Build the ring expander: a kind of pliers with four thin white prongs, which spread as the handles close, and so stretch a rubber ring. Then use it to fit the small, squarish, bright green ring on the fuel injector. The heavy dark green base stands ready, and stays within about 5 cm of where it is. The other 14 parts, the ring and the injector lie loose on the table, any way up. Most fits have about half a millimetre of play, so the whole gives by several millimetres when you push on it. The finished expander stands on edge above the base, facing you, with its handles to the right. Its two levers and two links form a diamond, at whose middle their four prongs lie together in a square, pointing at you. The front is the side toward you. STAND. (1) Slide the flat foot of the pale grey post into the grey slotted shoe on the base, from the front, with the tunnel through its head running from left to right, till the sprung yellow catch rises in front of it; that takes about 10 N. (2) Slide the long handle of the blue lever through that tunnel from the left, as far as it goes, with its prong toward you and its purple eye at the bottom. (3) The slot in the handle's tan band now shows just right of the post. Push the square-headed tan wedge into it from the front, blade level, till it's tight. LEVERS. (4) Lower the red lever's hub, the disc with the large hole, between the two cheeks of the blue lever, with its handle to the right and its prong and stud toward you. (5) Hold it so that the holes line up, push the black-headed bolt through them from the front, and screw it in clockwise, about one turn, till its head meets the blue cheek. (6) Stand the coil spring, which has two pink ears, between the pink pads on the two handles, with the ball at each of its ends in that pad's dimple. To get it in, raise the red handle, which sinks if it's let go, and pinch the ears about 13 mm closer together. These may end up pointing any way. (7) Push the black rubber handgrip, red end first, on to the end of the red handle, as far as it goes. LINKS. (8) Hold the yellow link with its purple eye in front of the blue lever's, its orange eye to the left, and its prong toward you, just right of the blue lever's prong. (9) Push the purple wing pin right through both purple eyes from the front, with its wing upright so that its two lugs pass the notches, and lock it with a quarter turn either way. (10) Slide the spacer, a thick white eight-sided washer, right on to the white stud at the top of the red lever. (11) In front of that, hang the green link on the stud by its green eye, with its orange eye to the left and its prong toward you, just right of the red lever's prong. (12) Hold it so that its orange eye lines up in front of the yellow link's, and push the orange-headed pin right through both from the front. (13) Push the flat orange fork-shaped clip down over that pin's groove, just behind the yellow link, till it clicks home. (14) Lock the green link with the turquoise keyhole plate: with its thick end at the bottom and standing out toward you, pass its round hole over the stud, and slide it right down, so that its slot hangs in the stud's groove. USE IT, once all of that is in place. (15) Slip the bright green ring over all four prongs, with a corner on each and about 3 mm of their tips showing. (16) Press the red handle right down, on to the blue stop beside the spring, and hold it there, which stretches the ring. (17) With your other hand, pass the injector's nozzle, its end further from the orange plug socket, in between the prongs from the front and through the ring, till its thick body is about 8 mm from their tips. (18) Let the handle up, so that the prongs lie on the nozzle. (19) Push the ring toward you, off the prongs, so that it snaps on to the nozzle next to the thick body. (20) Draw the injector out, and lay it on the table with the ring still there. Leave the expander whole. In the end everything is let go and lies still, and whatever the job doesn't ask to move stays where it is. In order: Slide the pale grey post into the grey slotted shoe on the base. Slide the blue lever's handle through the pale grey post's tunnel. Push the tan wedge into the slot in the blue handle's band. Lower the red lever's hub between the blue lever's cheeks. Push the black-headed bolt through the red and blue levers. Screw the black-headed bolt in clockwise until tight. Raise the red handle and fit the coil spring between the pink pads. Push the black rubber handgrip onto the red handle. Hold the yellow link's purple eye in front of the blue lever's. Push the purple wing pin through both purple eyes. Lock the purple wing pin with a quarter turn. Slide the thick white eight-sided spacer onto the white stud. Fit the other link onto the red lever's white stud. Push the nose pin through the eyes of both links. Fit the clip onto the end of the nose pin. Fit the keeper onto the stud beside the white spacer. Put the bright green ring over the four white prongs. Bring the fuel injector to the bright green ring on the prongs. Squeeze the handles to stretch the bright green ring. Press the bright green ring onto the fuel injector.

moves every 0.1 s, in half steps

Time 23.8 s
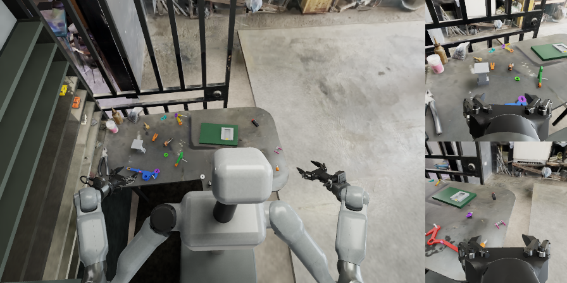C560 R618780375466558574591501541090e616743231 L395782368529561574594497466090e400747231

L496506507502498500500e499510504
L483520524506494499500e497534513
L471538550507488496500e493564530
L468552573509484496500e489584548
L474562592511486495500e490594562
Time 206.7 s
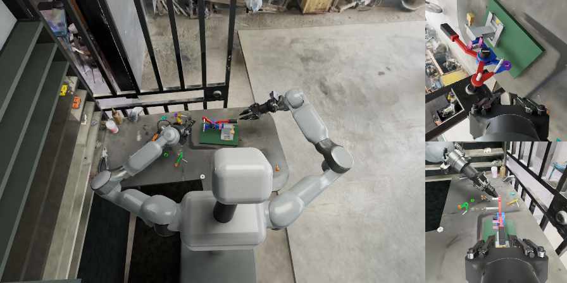C560 R537767440421561507509500600028e632728351 L472787446537562569440573466020e382753334

R505490503e501480498 L474510522491486498500
R507492504 L476510522492486500500
R507490503 L478512520491488498500
R505494503 L483506516495492497500
R504498501 L481508517494490499500
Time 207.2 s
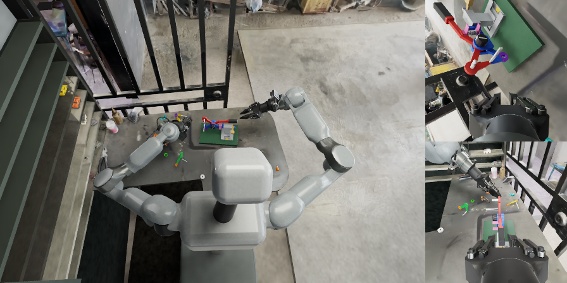C560 R537766440421561508509499600028e632726350 L468790450531566568445571456020e384753337

R504500501 L480510519492488500500
L478510522492488500500
L476512522491488498500
Re500486500 L478512522491486498500
Re500484500 L483508516496490499500
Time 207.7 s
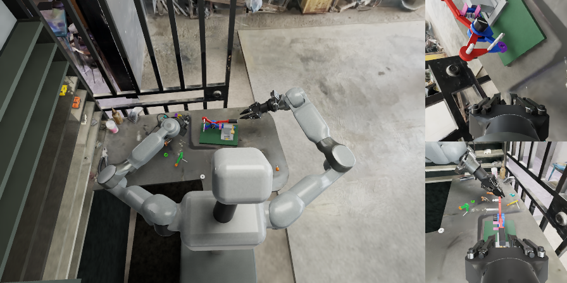C560 R537766440421561507509500600028e632725350 L463793454524571566451568445020e386754341

R505500503 L485506516496492499500
L480512519494488499500
L478512522492486500500
L478514520492486500500
L478512522491486498500
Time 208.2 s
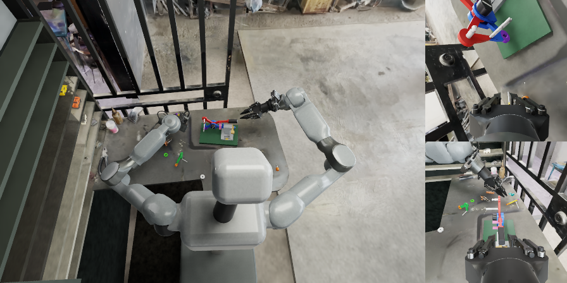C560 R538766440421561508509499600028e632724350 L459796459518575564457565437020e389755345

L483510514494490499500
L483508516496490499500
L482512519494488499500
Re498486500 L478514520494486499500
Re498486500 L478514520494486499500
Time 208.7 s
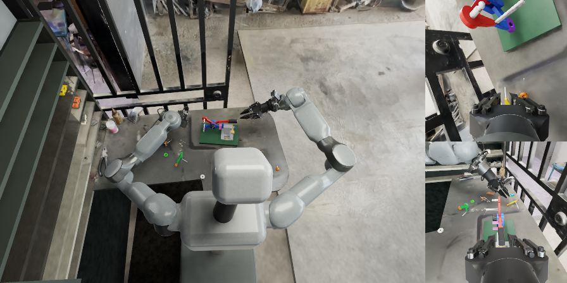C560 R538766441421561508509499600028e632723350 L455799463513578561465561429020e392755349

L478514520494486501500
L483508516496490501500
L485508514496490499500
L483510514494490499500
L485508514496490501500
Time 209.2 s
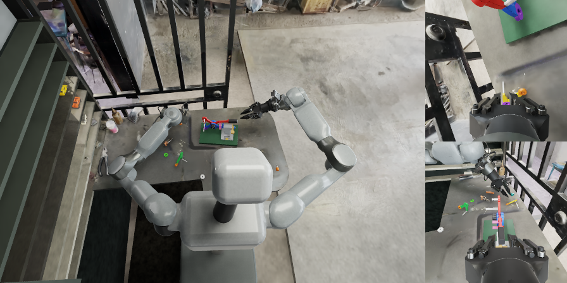C560 R538766441421561508509499600028e632722350 L452802466507580559472558424020e396755352

L485508514496490501500
L486508511496492501500
L486506511496492501500
L486506509498492500500
L488504509498494499500
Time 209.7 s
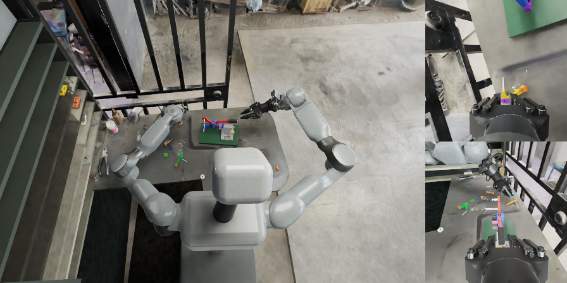C560 R538766441421561508509499600028e632722350 L449803469503582557477556421020e398755355

Re498486500 L490506509498494499500
Re498486500 L492504508
L493500506498498500500
L491500506498496500500e502488508
L493502506498494500500
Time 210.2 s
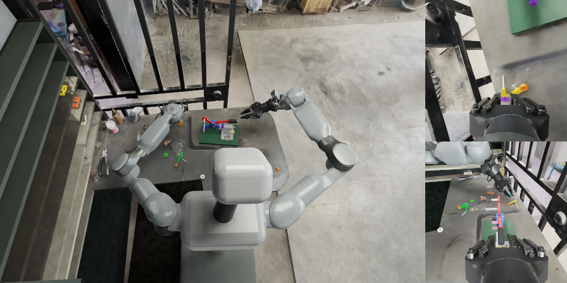C560 R538766441421561508509499600028e632721350 L448804470502583556480555419020e399754356

L491504506
L491504506498496500500
L489502507498494500500
L492502508
L492504508498496500500
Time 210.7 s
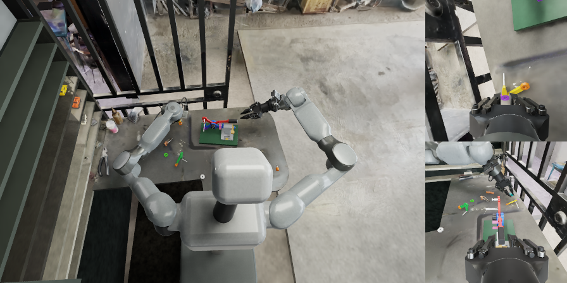C560 R538766441421561508509499600028e632720350 L446805472500584555483554418020e400754357

L489504507498494500500
L491504506498494500500
L493502504
Re498490500 L496500501
Re498490500 L496498501
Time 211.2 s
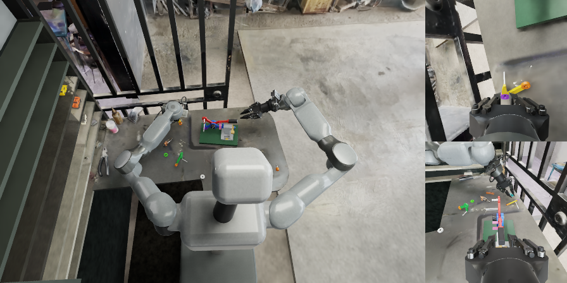C560 R538766441421561508509499600028e632720350 L445806472498584554485553417020e401754358

L496498501
hold
hold
hold
L499510506
L499522513
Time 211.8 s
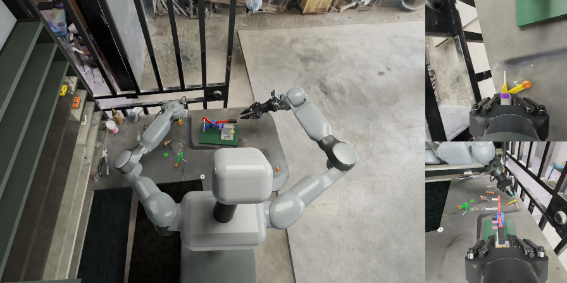C560 R538766441421561508509499600028e632719350 L445807473498584554485553417020e402754359

L499528515
L500524508498500499500
L500522508
L500522510
L500526510
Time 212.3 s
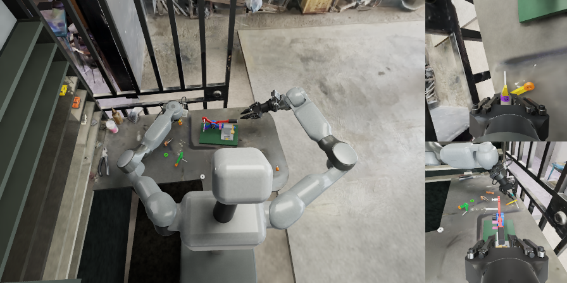C560 R538766441421561508509499600028e632719350 L445812476498584554485553416020e404755360

L500522508
L502520508
L502518508
L503514503
L500508500
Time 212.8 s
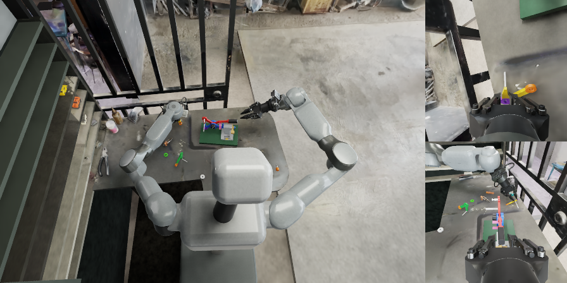C560 R538766441421561508509499600028e632719350 L444815478498584553485553416020e406756361

L502504500
L502504500500502498480
L502504500500502498480
L502504500500500498488
L500504500500500500488
L500502498500500500488
L500478498
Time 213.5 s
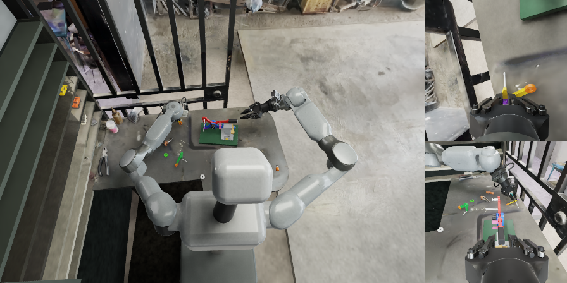C560 R538766441421561508509499600028e632719350 L445815478499585553485552416013e406756361

L500454498
L501452504
L503464505
L502484501
L502490501
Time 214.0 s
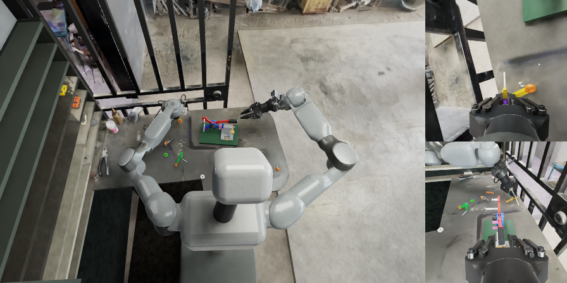C560 R538766441421561508509499600028e632719350 L445809478499585553485552416013e405754361

L500490502
L500492502
L502492501
L502492501
L500494502
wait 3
L503496497501504498490e493496496
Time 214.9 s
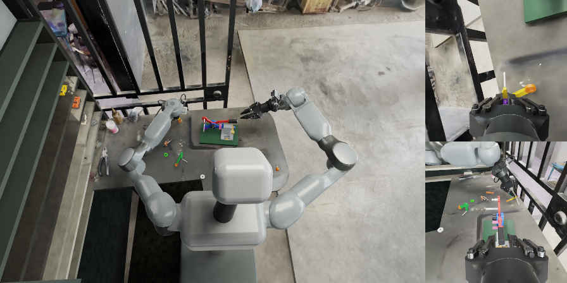C560 R538766441421561508509499600028e632719350 L445808478500585553485553416013e404753361

L510492489503512497490e476488487
L521488477505524495490e457476473
L539488454506534490490e441464458
L549492427506540482490e429458443
L562500397500542475490e424454431
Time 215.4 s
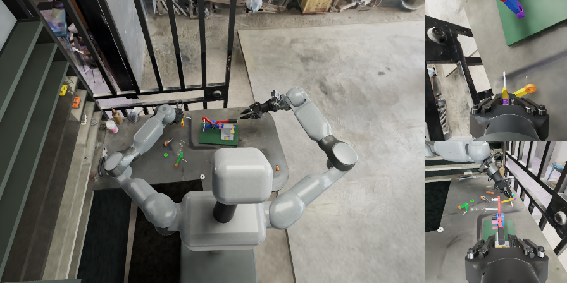C560 R538766441421561508509499600028e632719350 L454806466525581553471559425013e391746351

L567504373497538470490e429454424
L574498359494534464490e436458420
L571494354491526461490e446464420
L564486370491518461490e458470428
L548484396493512469490e470478443
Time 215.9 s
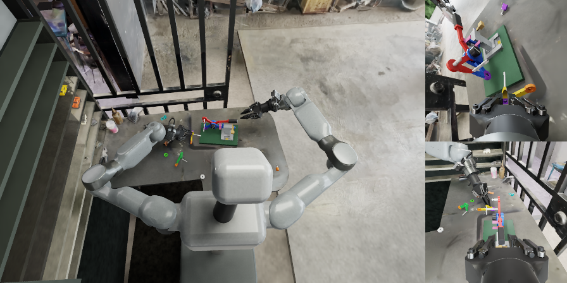C560 R538766441421561508509499600028e632719350 L471803433562568539475565428013e377736332

L529488438495506481490e484488465
L513496474498502492490e495496489
L505500495
hold
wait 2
L508500490500504498490
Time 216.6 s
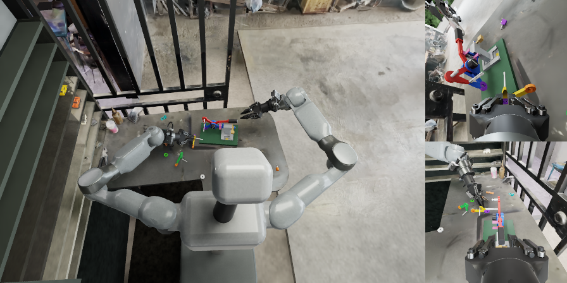C560 R538766441421561508509499600028e632719350 L474802427567564537477565427013e375735328

L513500478501506494490
L514502472500506492490
L514508470498506492490
L516506472500508492490
L511504477501506494490
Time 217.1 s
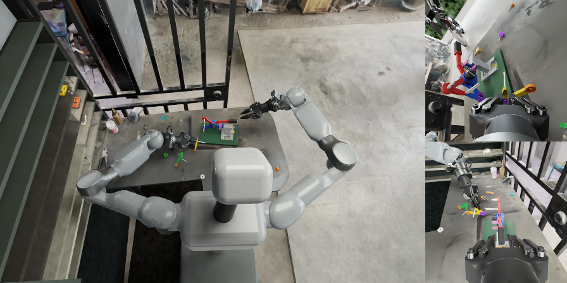C560 R538766441421561508509499600028e632719350 L478801421574559533478567429013e374736325

L509508477499506494490
L513508474500506492490
L512510473500506492490
L514510470500506492490
L514508472500506492490
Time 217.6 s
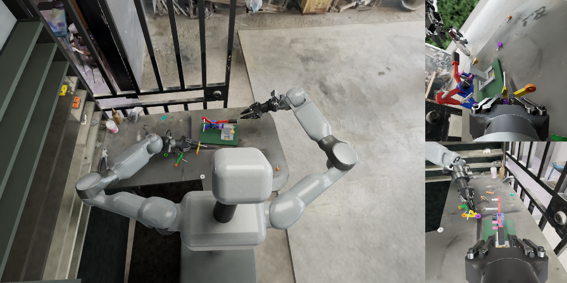C560 R538766441421561508509499600028e632719350 L482802415580553529479570431013e373736323

L514510470501508494490
L513508474501506494490
L510508479499504494490
L506510482499504496490
L507512484501504496490
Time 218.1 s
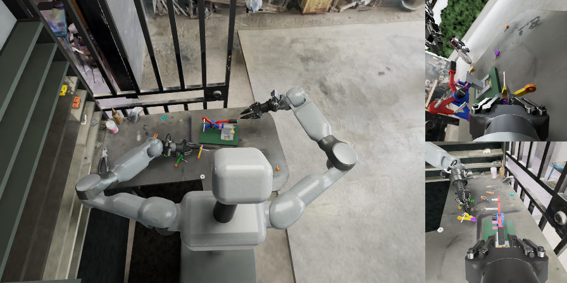C560 R538766441421561508509499600028e632719350 L484803411583549526480571433013e373737322

L507512484501504496490
L506514482499504496490
L505512486499504496490
L504512489499504496490
L502510491
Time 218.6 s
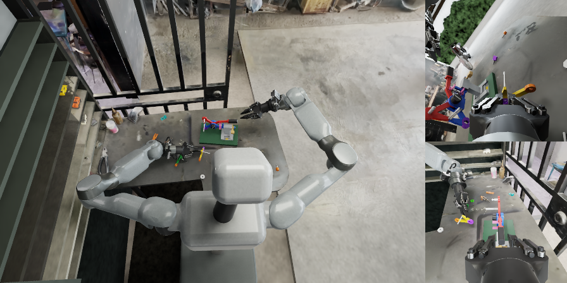C560 R538766441421561508509499600028e632719350 L486805407586545523480572434013e373738321

L504510491500502498490
L504508491
L504510491499502496490
L504508491
L502512491500502498490
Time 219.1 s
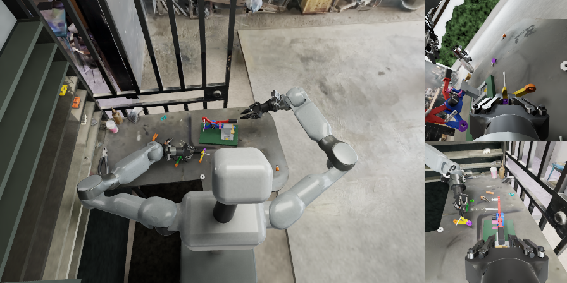C560 R538766441421561508509499600028e632719350 L487806405588542522481573434013e373739321

L504508491
L504508491500502498490
L503506493
L503508493500502498490
L503510495
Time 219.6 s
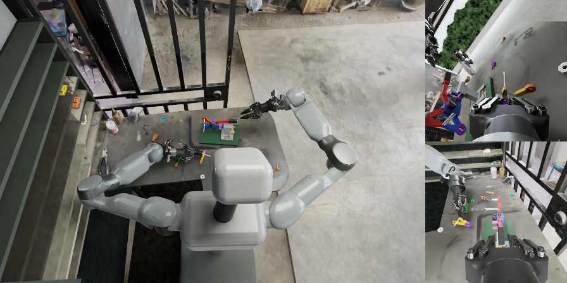C560 R538766441421561508509499600028e632719350 L488807403589540520482574435013e373739321

L503512493500502498490
L503510493
L501510496
L501506498
L500504500
hold
L500504500
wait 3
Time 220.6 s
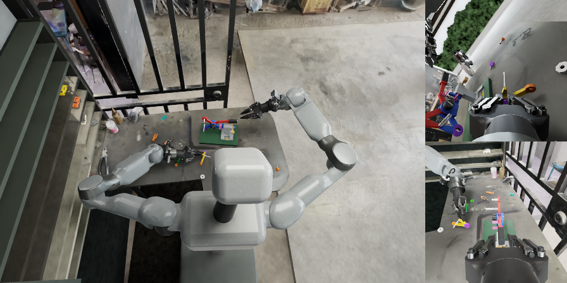C560 R538766441421561508509499600028e632719350 L488808403590540520482574435013e373740321

hold
L500510500
L500520500
L498524499
L498522500
L498514500
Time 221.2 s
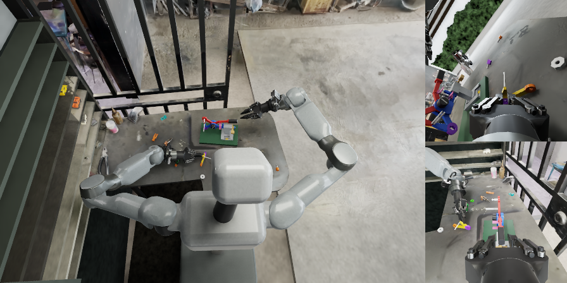C560 R538766441421561508509499600028e632719350 L488813402590540520481574435013e374741322

L500506500
hold
hold
L498500500500502498514
L498500500500502498508
L499502502500500500505
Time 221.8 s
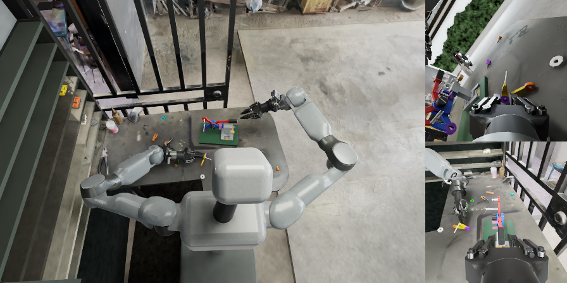C560 R538766441421561508509499600028e632719350 L488813403590539519481574435021e374742323

hold
hold
hold
L493496497
L485494497
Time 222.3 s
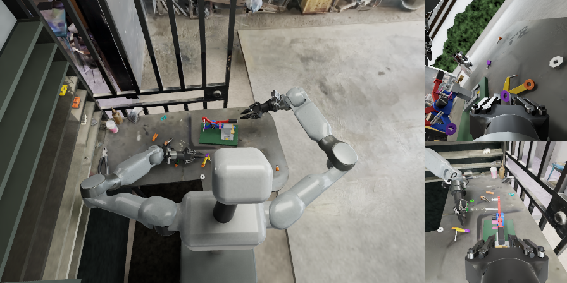C560 R538766441421561508509499600028e632719350 L488813402590539519481574435020e374741323

L479492499
L481490498
L484492500
L487492499
L490492500
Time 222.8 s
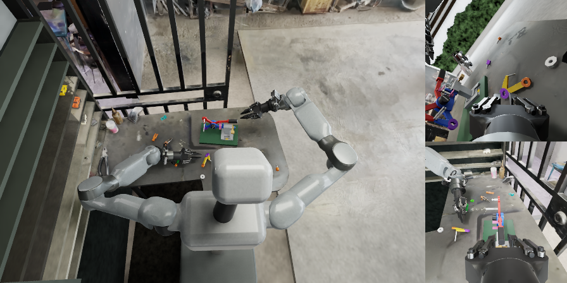C560 R538766441421561508509499600028e632719350 L484812401590539519482573435020e373740320

L490492500
L490492500
L490492500
L490492500
L490492500
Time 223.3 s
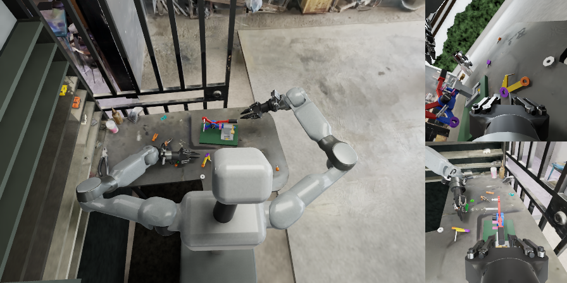C560 R538766441421561508509499600028e632719350 L481811401590539519482573435020e372739318

L490492500
L490492500
L490492500
L490492500
L492492500
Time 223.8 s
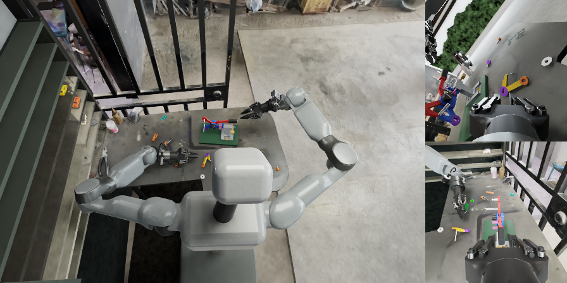C560 R538766441421561508509499600028e632719350 L479810400590539519482573435020e372739317

L492492500
L492492500
L494492501
L497494503
L499496502
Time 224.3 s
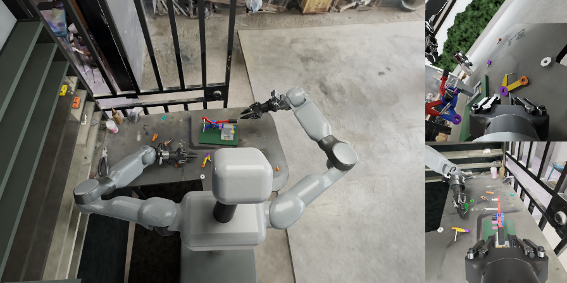C560 R538766441421561508509499600028e632719350 L478809400590539519482573435020e371738316

L499496502
L499496502
L499496502
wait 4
R495504495502496500494 L489494498497500505500
R489508490506492499494 L479490497494500508500
R487512487508492498500 L475484498496500507500
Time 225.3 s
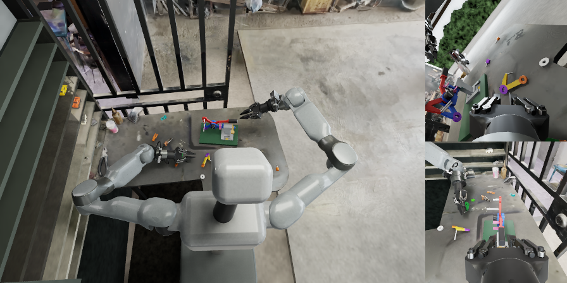C560 R537766440421561507506496600024e632719350 L475808400589543517479571433020e371737314

R486514485506492499500 L475486498496500509500
R488514484506492499500 L477486497496500509500
R493512487506494499500 L483486498497500507500
R491510488506494499500 L481488496497500507500
R491512488506492499500 L478488495496502507500
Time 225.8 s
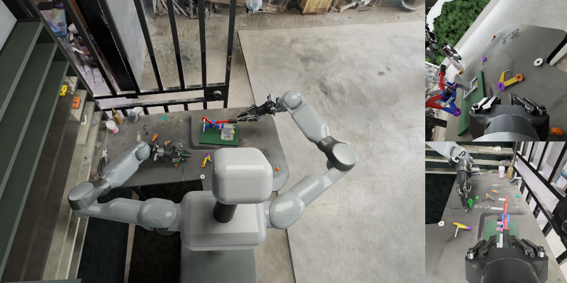C560 R534769437421561506500490599024e632720350 L469805398585550515473566430020e370734311

R491512486506492501500 L477486497496500507500
R488514484506492499500 L475486500496500509500
R488514484506492499500 L473486498496500509500
R488512484508492498500 L475484500496500509500
R488514484508492498500 L475486498496500509500
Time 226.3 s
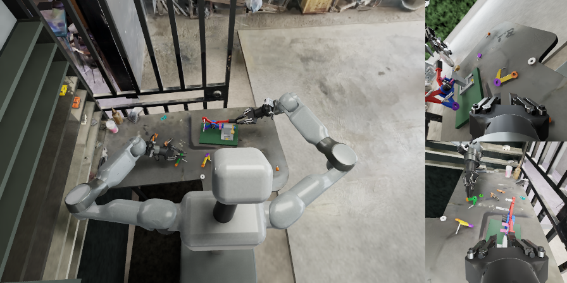C560 R531771434422562504493484598024e633721349 L463802397581557512468561427020e369732309

R493510489504494499500 L485490499
R493512487504492499500 L487492499497500505500
R486516483508490500500 L483492496495500505500
R480518478510488500500 L480488501497500507500
R482520477510488498500e501496498 L477490499496500507500
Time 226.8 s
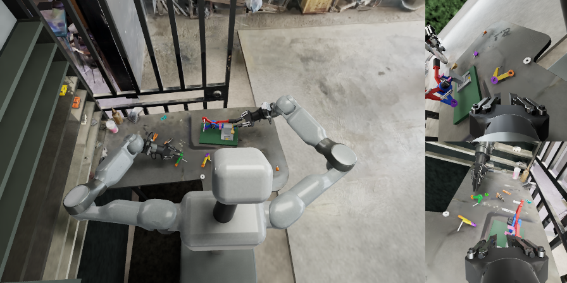C560 R527774430421562502484476596024e633721349 L458799396578562509464556426020e369732307

R485518481510490498500 L482488500497500507500
R485516481510488498500 L488494503
R483514479510488500500 L496498501
R483518479510488500500
R482520477510488500500
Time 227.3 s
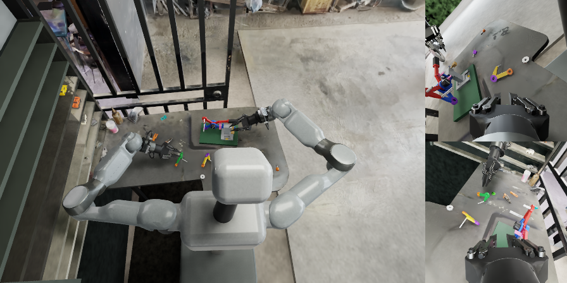C560 R523778426422562500474467591024e633721349 L456798396576564509463555425020e369731307

R483518479508488498500
R483518479508488498500
R481518480510488500500
R480520478510488500500
R482520477510486500500
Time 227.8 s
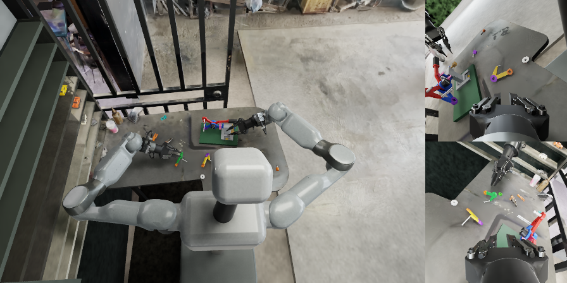C560 R519781422422563498466460585024e632722350 L456798396576564509463555425020e369731307

R483518479510488500500
R483518479508488500500
R482518477508488500500
R481520480510488500500
R480520478510486500500
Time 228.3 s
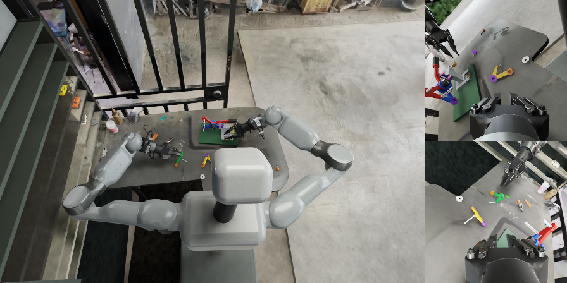C560 R515785418422563496457452576024e632724351 L456798396576564509463555425020e369731307

R483520479508488500500
R483520479508488500500
R482522477510488500500
R481522480510488500500
R482520477508486500500
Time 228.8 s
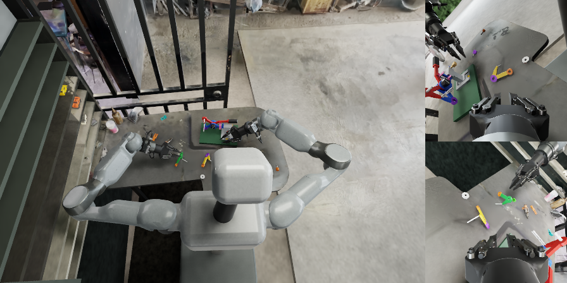C560 R510790413423564494449444565024e631725352 L456798396576564509463555425020e369731307

R483520479508488500500
R483522481508488500500
R483522479508486500500
R483522479510488500500
R483522479510488500500
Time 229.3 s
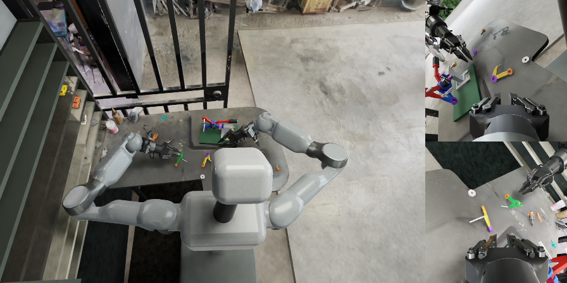C560 R506795410424564492442439554024e629727354 L456798396576564509463555425020e369731307

R483522479508488500500
R485522481508488500500
R485522481509488502500
R488522482509488502500
R488522484506490501500
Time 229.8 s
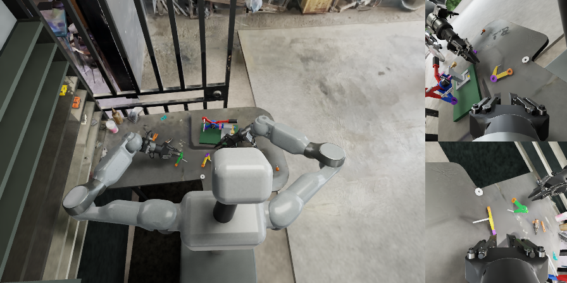C560 R503800406424564490438434542024e628729355 L456798396576564509463555425020e369731307

R489518486506490501500e495522505
R491516486506492501500e497522503
R491512490502494501500
R494510491502494501500
R495512497504494501500
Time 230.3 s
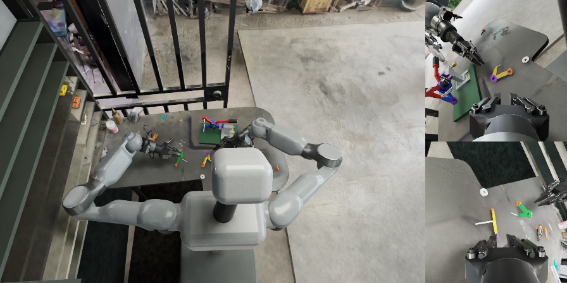C560 R501804404424564487436432535024e627732356 L456798396576564509463555425020e369731307

R495512497504494499500
R495510497504496499500
R495508495504496501500
R497510495
R496510493502496501500
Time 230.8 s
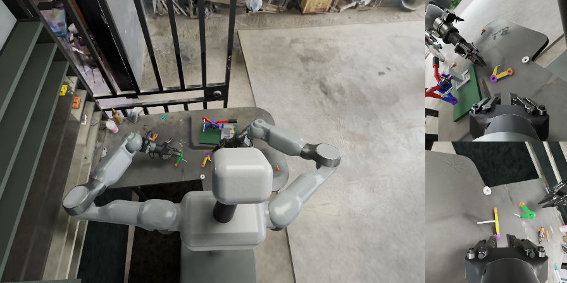C560 R500806403425565487435430531024e627733357 L456798396576564509463555425020e369731307

R497508495504494501500
R497508495
R495508497502496500500 Le500510498
R495508497504496499500e498516500 Le500510498
R496508499e500518498
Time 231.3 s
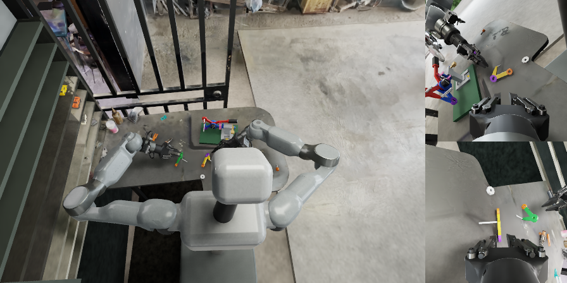C560 R499808403425565486434430526024e626735357 L456798396576564509463555425020e369732307

R497508497502496501500
R499510494
R498506499502498501500
hold
hold
